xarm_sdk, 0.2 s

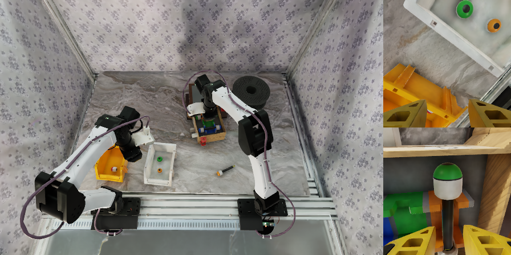R 418 -84 89, 17 4 -98, 96 20 18, 23. L 192 228 141, 2 -5 -100, -85 -52 1, 34. Camera -138 -15 952, 49 1 -87, 1 -100 0
right.set_servo_cartesian([417.6, -84.0, 89.1, 169.9, -0.2, 101.5])
right.set_gripper_position(209)
left.set_servo_cartesian([192.3, 228.2, 140.9, 179.7, -3.0, -58.6])
left.set_gripper_position(308)

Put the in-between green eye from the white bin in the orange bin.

right.set_gripper_position(206)
left.set_servo_cartesian([205.7, 194.5, 148.5, 180.9, -5.7, -72.2])
left.set_gripper_position(303)
